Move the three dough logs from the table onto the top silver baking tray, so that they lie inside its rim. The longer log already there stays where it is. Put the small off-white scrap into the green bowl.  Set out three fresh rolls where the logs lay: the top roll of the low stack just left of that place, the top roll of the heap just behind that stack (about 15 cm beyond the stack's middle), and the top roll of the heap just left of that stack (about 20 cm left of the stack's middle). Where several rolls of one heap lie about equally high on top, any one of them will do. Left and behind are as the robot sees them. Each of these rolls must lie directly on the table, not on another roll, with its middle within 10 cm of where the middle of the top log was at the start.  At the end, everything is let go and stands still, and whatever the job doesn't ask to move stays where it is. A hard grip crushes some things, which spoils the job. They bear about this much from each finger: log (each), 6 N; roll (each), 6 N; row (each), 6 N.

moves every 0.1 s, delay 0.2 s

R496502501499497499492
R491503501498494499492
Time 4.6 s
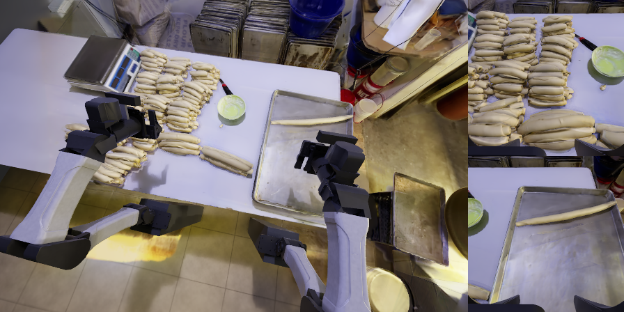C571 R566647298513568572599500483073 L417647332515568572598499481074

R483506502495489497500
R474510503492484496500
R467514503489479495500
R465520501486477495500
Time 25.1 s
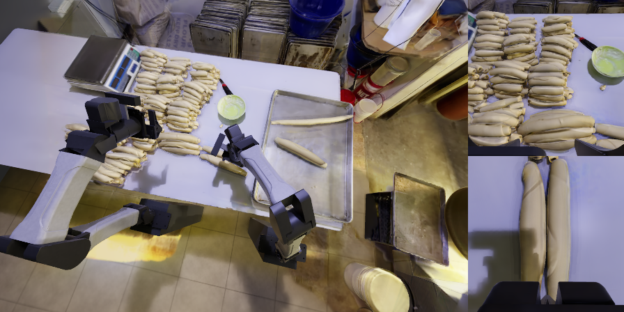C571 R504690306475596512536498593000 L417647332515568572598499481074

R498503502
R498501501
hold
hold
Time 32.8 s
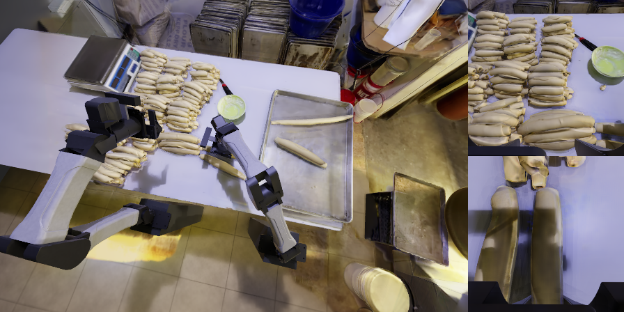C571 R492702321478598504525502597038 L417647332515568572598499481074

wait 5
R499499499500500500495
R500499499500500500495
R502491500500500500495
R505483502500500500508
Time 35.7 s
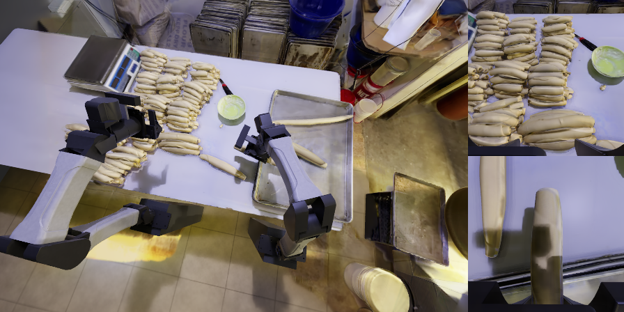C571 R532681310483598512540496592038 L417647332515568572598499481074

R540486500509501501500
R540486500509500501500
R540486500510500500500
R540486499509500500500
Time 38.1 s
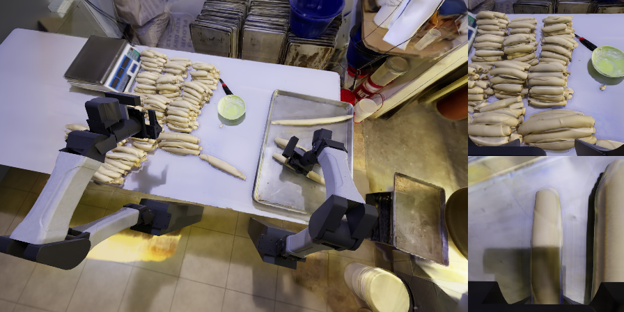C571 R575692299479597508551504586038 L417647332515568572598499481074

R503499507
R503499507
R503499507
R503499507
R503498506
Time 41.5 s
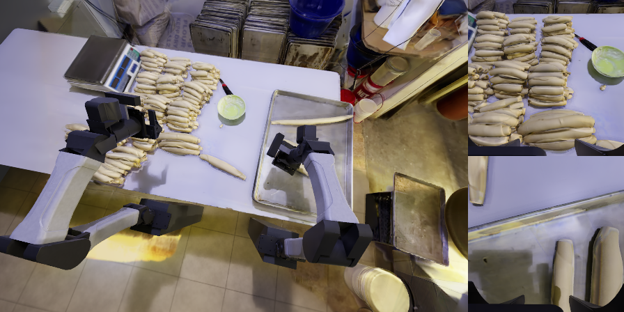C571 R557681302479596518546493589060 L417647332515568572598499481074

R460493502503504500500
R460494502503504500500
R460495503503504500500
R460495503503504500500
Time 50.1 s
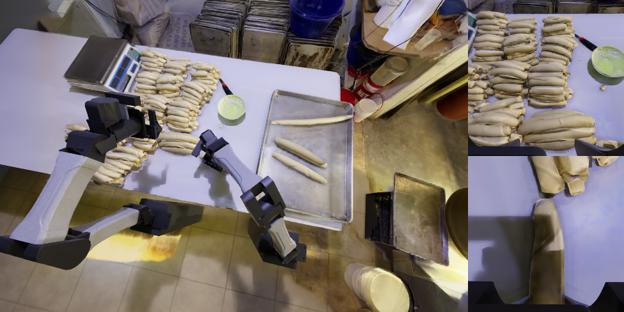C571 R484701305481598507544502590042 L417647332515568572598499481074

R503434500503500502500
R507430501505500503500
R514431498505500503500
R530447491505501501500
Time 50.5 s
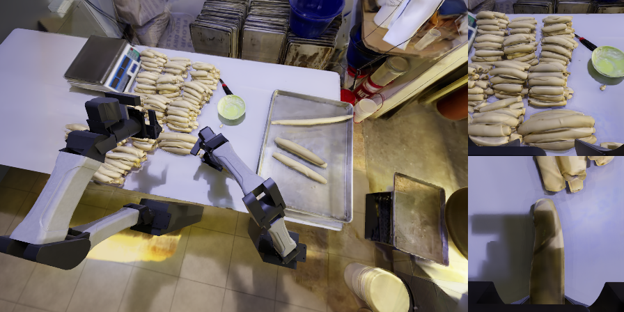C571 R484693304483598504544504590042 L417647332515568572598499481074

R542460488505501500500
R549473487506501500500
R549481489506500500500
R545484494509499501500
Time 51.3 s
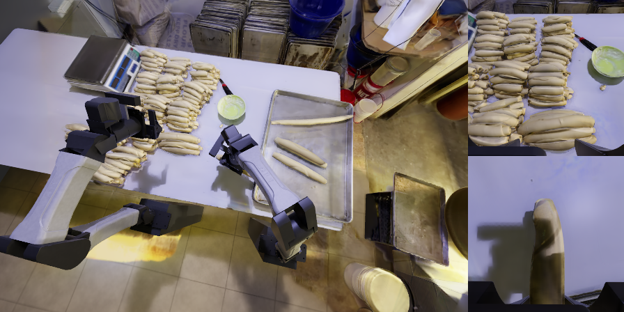C571 R508682297484599507548502588042 L417647332515568572598499481074

R541485497511498502500
R542486497511498501500
R542487497511498501500
R542488496510497501500
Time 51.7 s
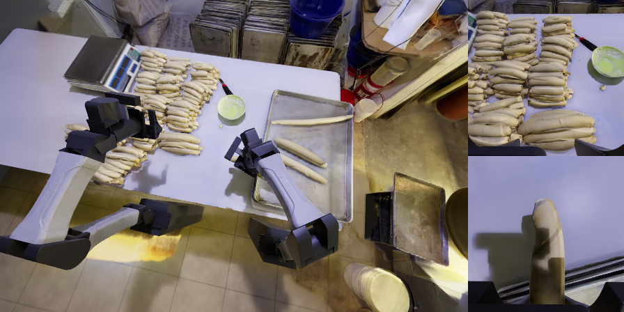C571 R522680295484598512549497587042 L417647332515568572598499481074

R542488496510497501500
R541488496510497501500
R540489495510497501500
R539489494510496501500
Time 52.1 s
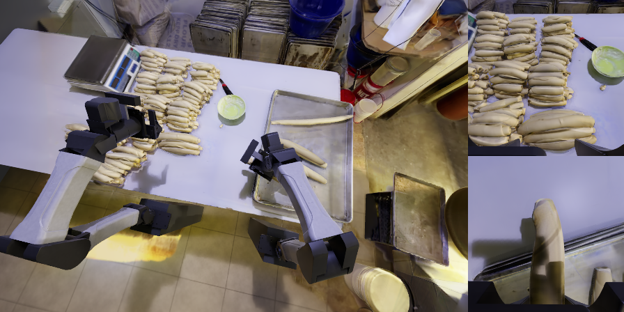C571 R538679292486598516551493586042 L417647332515568572598499481074

R539490494510496500500
R539490495510495500500
R539491495510495500500
R539492495510495500500
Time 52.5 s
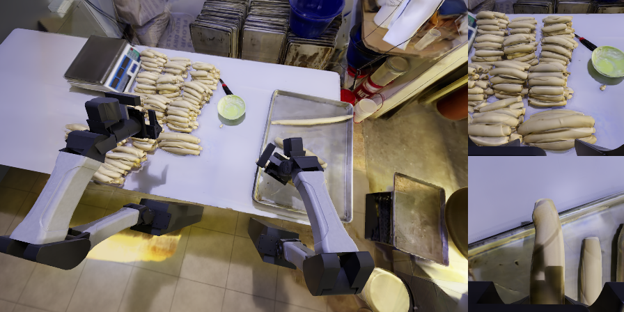C571 R552679289487597520552490584042 L417647332515568572598499481074

R539494495510495500500
R532502495506495501500
R525510496503495502500
R512508499502494502500
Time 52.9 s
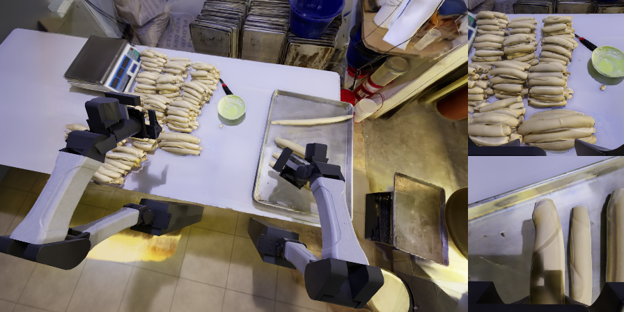C571 R566679286487596524554487583042 L417647332515568572598499481074

R503516500498494503500
R498519501496495504500
R497520500495497504500
R497514500497498503500
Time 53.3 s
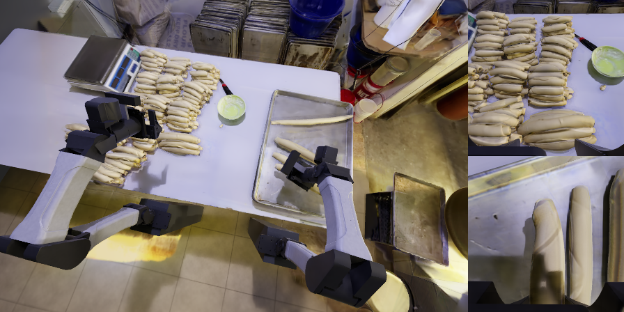C571 R572683284485597520552490585042 L417647332515568572598499481074

R498509501499498502500
R498506501500499502500
R498507501500499502500
R498508501500499502500
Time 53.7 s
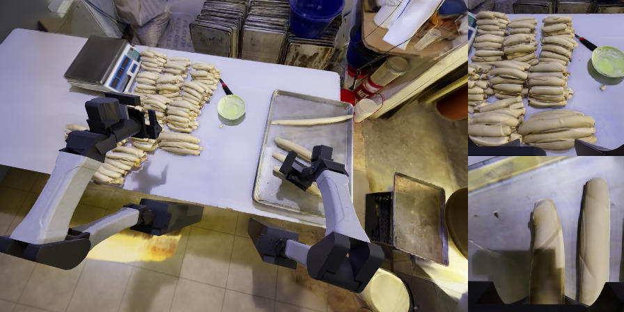C571 R571689284482598513551498586042 L417647332515568572598499481074

R498507501500499502500
R498508501499499503500
R498507501
R498504501
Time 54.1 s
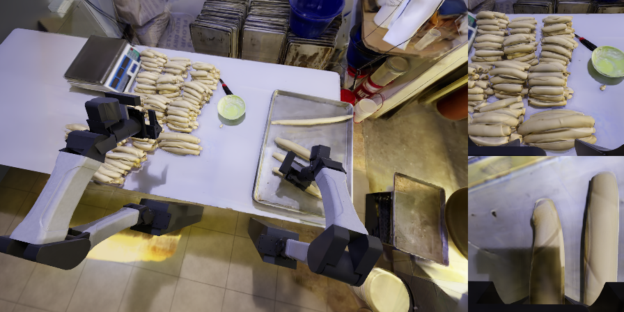C571 R571692283481598509551502586042 L417647332515568572598499481074

R498499502
R498497503503499501500
R498497502503499501500
R498497502503499501500
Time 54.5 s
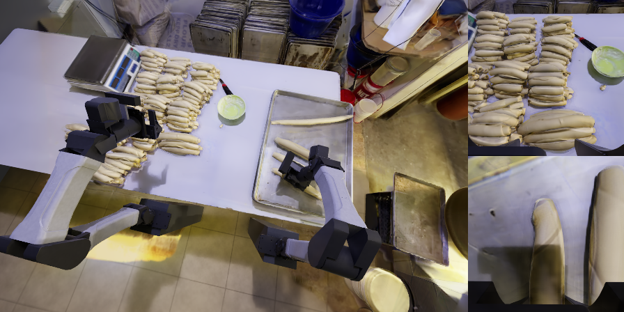C571 R571694283480598507551504586042 L417647332515568572598499481074

R499497502503499501500
R499497502
R499497502
R499497502
R499498502
R499498502
R500498501
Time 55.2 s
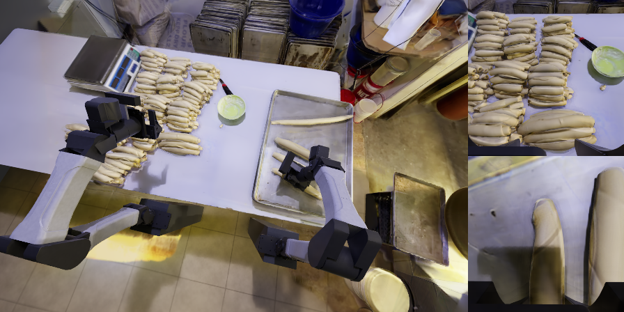C571 R571694283479597508550504586042 L417647332515568572598499481074

hold
hold
R500500498
R500500497
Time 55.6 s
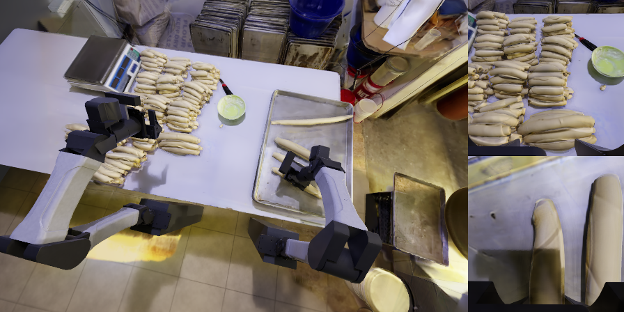C571 R571693284478597510550502587042 L417647332515568572598499481074

R500500498
R500500498
R500500498
R500500498
hold
R501500498
R501500498
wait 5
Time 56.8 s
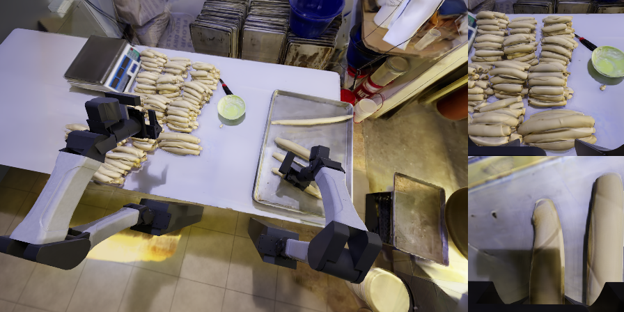C571 R571693283479597509550503587042 L417647332515568572598499481074

R500500500500500500514 L511505504500501500471
R500500500500500500514 L521509508501503500471
R500500500500500500509 L532515513501504500483
L536519518501504499505
R500491502504500499500 L537521520501503499500
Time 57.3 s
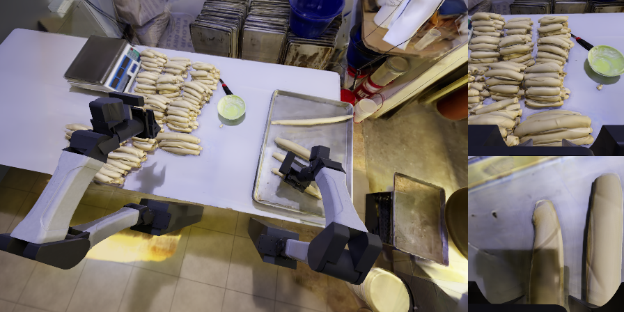C571 R571692284479597510550502587057 L421648332517567572597499477042

R501479503508500498500 L537519522502502499500
R501465505513500496500 L538518522503502499500
R502458505516500495500 L538517522504502499500
R502459502513504499500 L537517522504502498500
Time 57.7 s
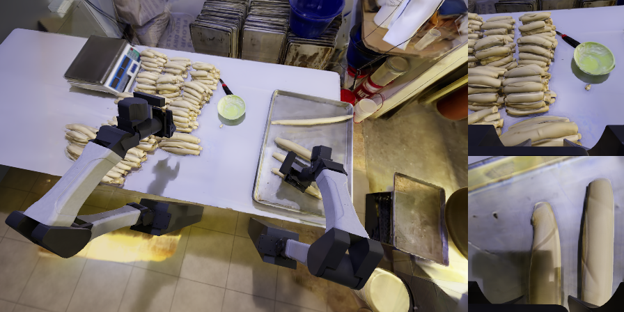C571 R571689284481597515550496587057 L434654337522568570596499470044

R502462499510507504500 L537517523505502498500
R503464497504512511517 L537518523505503498500
R501461497502515517517 L537519523505503498500
R498459496501516521510 L537520523504503498500
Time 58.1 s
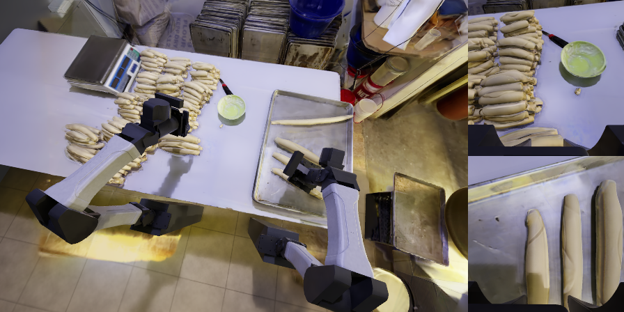C571 R573675285484594530554483583060 L446661341526568569594500465044

R495462493500516524500 L536520523504502497500
R492471491498514524500 L536520523505502497500
R490479491497512523500 L536518523506502496500
R489489494496507517500 L527507520506501496500
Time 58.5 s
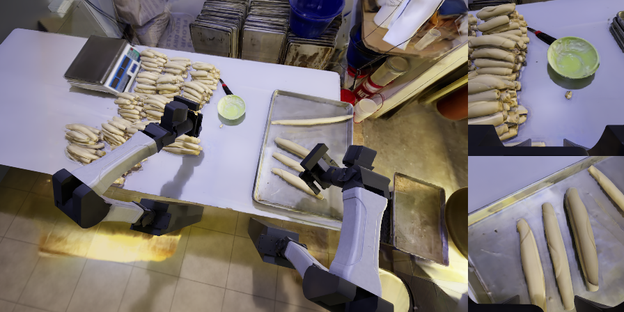C571 R576661284477589539570487570074 L456672345529569567592500460044

R489496497497503512500 L524506519506500496500
R491500501498501508500 L522504519506500496500
R494502503499500506500 L523507519506500497500
R497502504499500505500 L519507514504500497500
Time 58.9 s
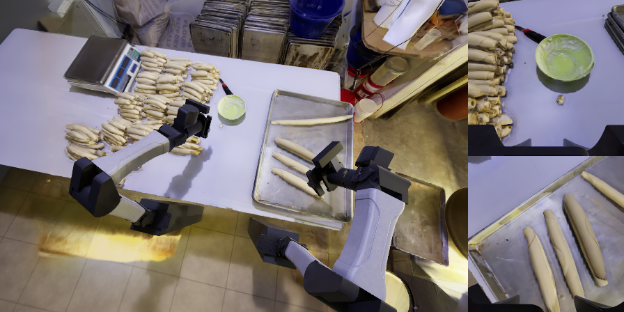C571 R575656281470587539577498564074 L464678348532567567590500457044

R497502505500500504500 L516506512503500498500
R499501505 L513503512503500498500
R500499503 L513502512504500497500
R501499503 L512503510503500498500
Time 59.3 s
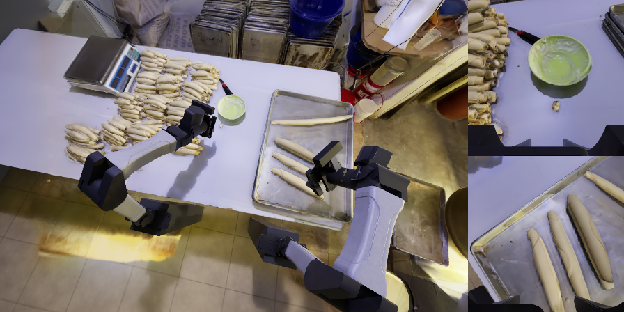C571 R573657281466586538577502564074 L468682350533566567590500456044

R501499502 L511504509503500498500
L511505509
L511505509
L510504509
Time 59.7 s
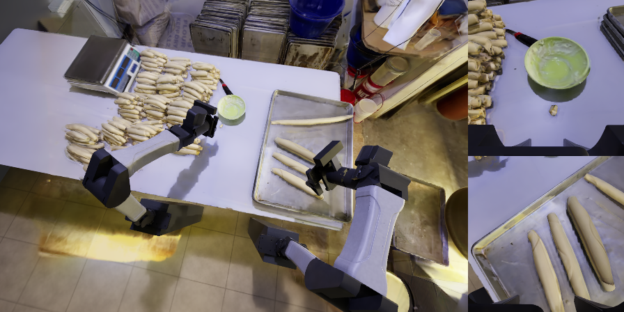C571 R573657282465586539577502564074 L470684352534565568589500455044

L508501508
L507498508503499498500
L506496508502499498500
L505497507
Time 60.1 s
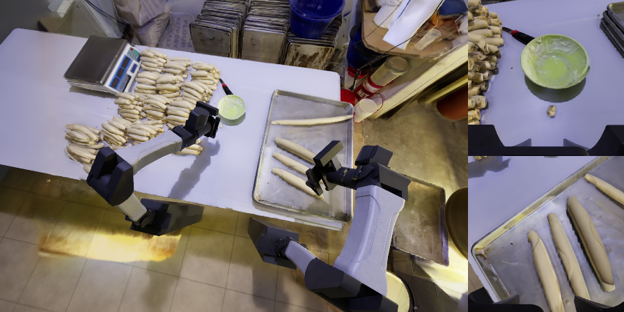C571 R573657282465586538577502564074 L472686352534565567589500455044

L505498506
L504499505
L504500504
L502499503
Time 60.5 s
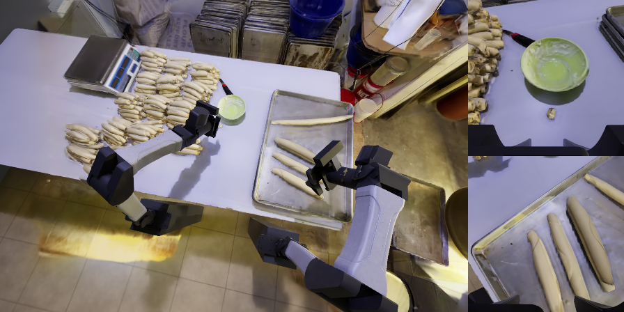C571 R573657282465585539577502564074 L472685353535564568589499455044

L502499502
L501498501
hold
hold
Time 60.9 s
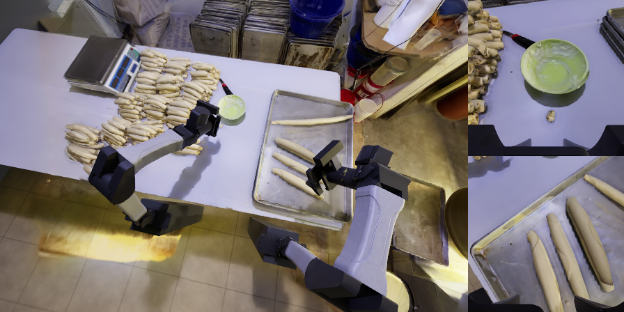C571 R573657282465585539577502564074 L473685354535564569590499455044

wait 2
L503511504
L507521508
L511530512
L511532512
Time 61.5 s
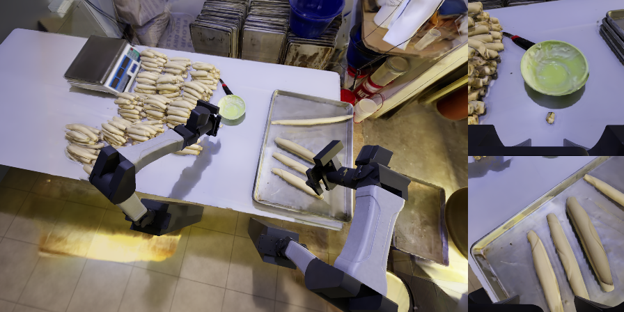C571 R573657282465585539577502564074 L474686355535563569590499456044

L509522511
L509512512
L510505514503500498500
L509503515503500498500
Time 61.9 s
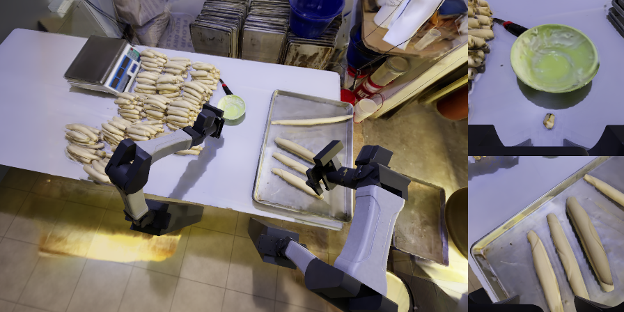C571 R573657282465585539577502564074 L476698357534566567590500455044

L506504510
L503505507
L502505506
L503505508
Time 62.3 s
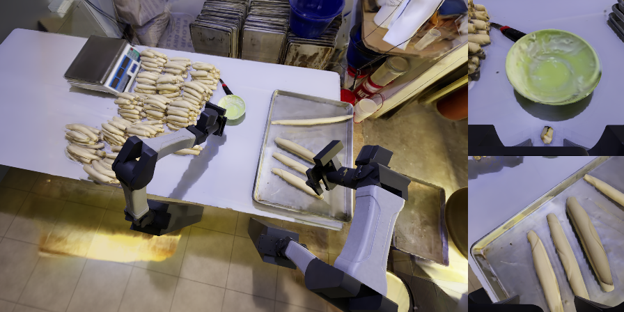C571 R573657282465585539577502564074 L479699361535564569590499455044

L503505508
L503506508
L501505506
L500504503
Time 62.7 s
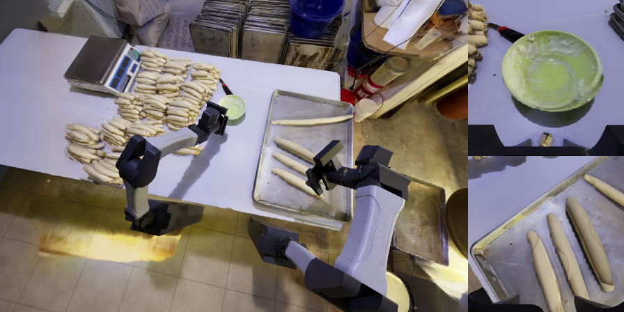C571 R573657282465585539577502564074 L481700363535563569590499455044

L499503501
hold
L499502501
hold
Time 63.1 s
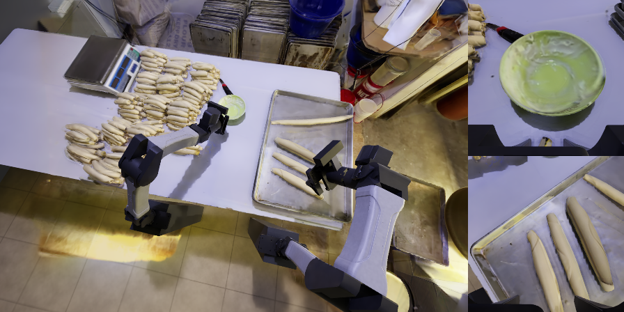C571 R573657282466585539577502564074 L481701364535563569590499455044

hold
L499501500500501500495
L499501500500501500495
L499501500500501500495
L498501500500500501495
L498501500500500501495
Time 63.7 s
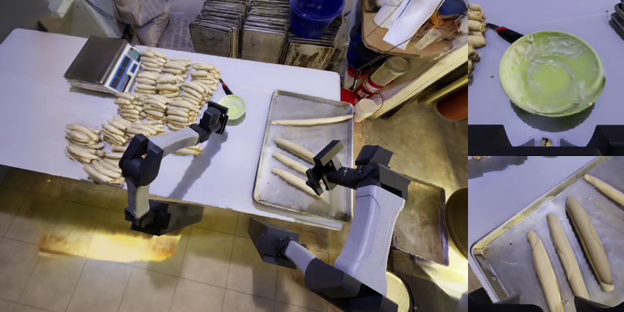C571 R573657282466586539577502564074 L481701364535563569590499455037

L498501499500500501495
L499501499500500500495
L499502499499500500495
L499502499499500500495
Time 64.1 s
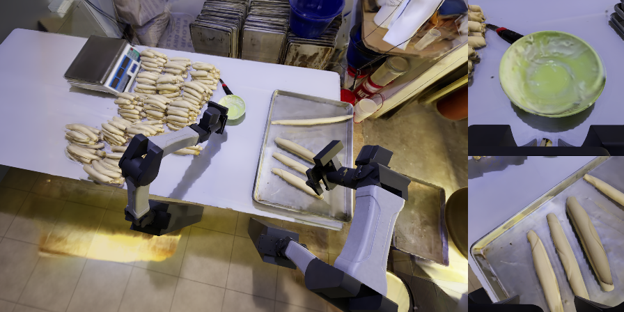C571 R573657282466586539577502564074 L481701364535563569589500455024

L499502499499500500495
L499502498499500500495
L499502498499500501495
L499502498499500501495
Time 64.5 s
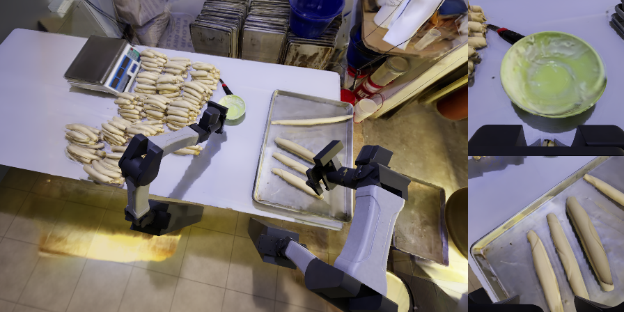C571 R573657282466586539577502564074 L481701365535563569589500455016

L500502498499500501495
L500502498499500500495
L500502498499500501495
L500502498499500501495
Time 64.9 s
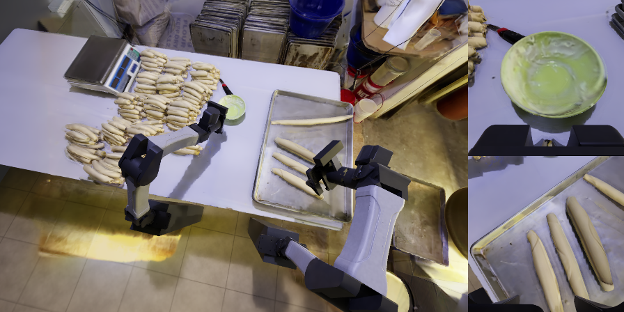C571 R573657282466586539577502564074 L481701365535563569589500455010

L500502498499500500495
L500502498499500500508
L500501498
L499501498
L500501498
L500501499
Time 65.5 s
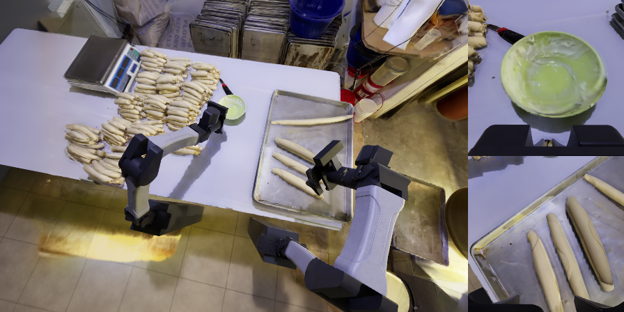C571 R573657282466586539577502564074 L481701365535563569589500455010

L499501499
L500501499
hold
L497490493
L494478488
L493465487501501500500
L493452488503502498500
L499438498507503496500
L504431504510504494500
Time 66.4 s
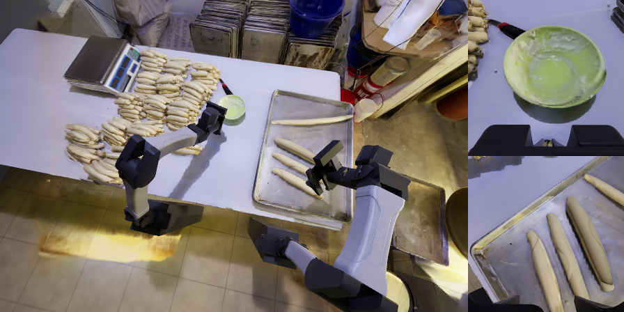C571 R573657282466586539577502564074 L479700362534566567589500455010

L509435512510505494500
L514439520510506494500
L518448529510505495500
L519458534509504495500
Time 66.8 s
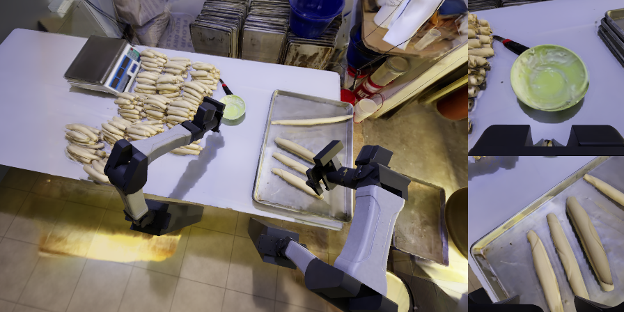C571 R573657282466586539577502564074 L480687361538563568588499452010

L518477536507503497500
L517495534504502499500
L515503532
L516501533502502501500
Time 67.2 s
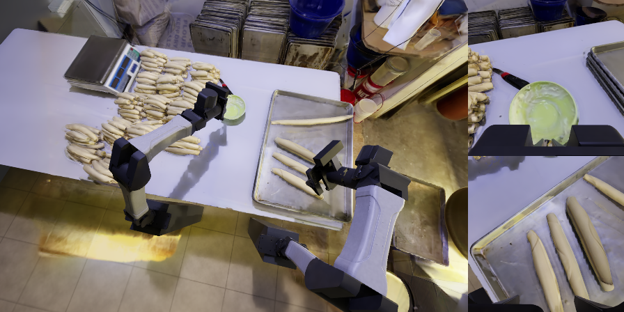C571 R573657282466586539577502564074 L487675371544554572586498449010

L516494534504502499500
L516489535505502498500
L513497531503502499500
L511507526
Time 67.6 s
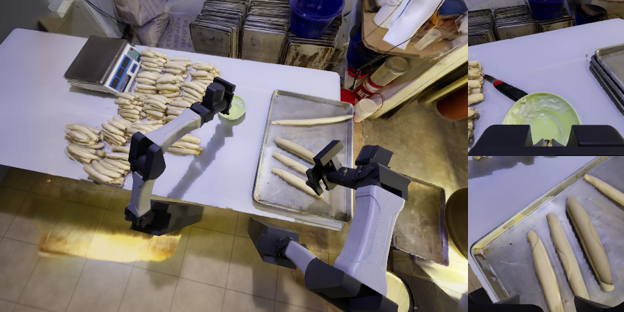C571 R573657282466586539577502564074 L493678381545554571585498448010

L504519515499501503500
L499527507497501504500
L497518504498501504500
L498512504499501502500
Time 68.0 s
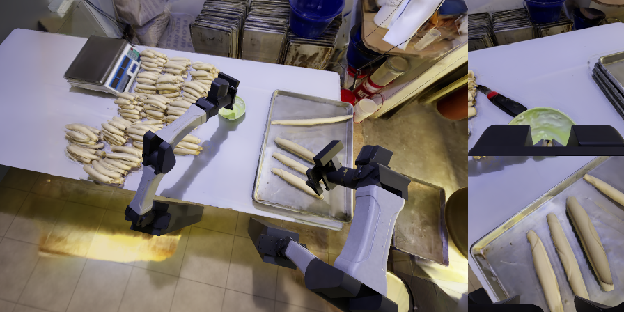C571 R573657282466586539577502564074 L497682388546554570585498447010

L499505506501501501500
L500502508
L500499508503500500500
L499500508
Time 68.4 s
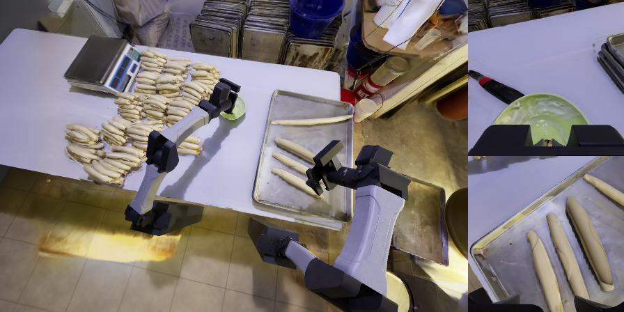C571 R573657282466586539577502564074 L496691386544560567584498446010

L500501508503500500500
L500501508
L500502508503500500500
L500502509
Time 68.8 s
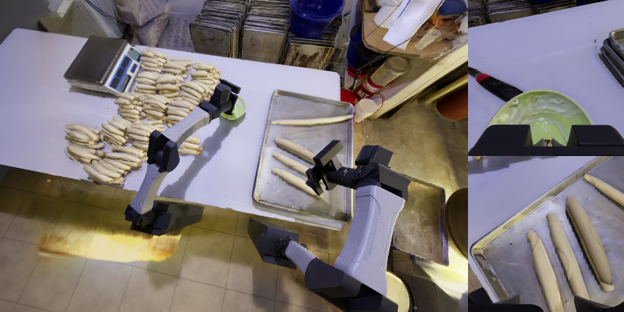C571 R573657282466586539577502564074 L496693386543562566584498446010

L500502509503500500500
L500499509503500500500
L500494509504500499500
L500490509504500499500
